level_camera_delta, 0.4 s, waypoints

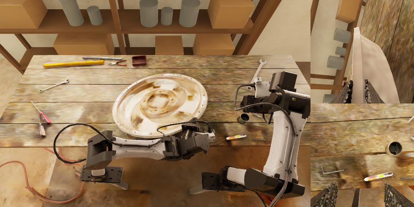R 403 622 364, 2 88 47, 100 1 -7, 51. L 183 694 326, 39 30 87, 23 89 -40, 14. Camera 930, 0 86 51, 100 0 0

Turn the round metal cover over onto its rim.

R500500500500500500501 L475421558491488484486
